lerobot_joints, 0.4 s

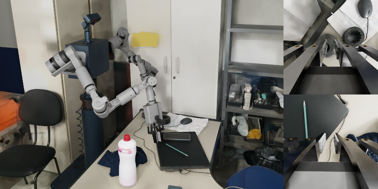R joints -50 70 75 -95 34 112 66, 536 -320 105, 22 -14 -96, -49 -87 1, 21. L joints 25 102 -38 -102 -46 133 -135, 354 160 138, 25 23 -94, 62 -78 -3, 19. Camera 943 -1673 877, -32 88 -34, 94 35 0
{"right_j1.pos": -50.3, "right_j2.pos": 70.1, "right_j3.pos": 75.5, "right_j4.pos": -95.4, "right_j5.pos": 33.7, "right_j6.pos": 111.6, "right_j7.pos": 66.2, "right_grip.pos": 26, "left_j1.pos": 25.4, "left_j2.pos": 102.4, "left_j3.pos": -38.2, "left_j4.pos": -102.5, "left_j5.pos": -45.7, "left_j6.pos": 133.3, "left_j7.pos": -135.4, "left_grip.pos": 24}

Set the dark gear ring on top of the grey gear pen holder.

{"right_j1.pos": -50.3, "right_j2.pos": 70.1, "right_j3.pos": 75.5, "right_j4.pos": -95.4, "right_j5.pos": 33.7, "right_j6.pos": 111.6, "right_j7.pos": 66.2, "right_grip.pos": 27, "left_j1.pos": 22.0, "left_j2.pos": 92.5, "left_j3.pos": -41.9, "left_j4.pos": -83.0, "left_j5.pos": -56.9, "left_j6.pos": 108.6, "left_j7.pos": -98.9, "left_grip.pos": 55}
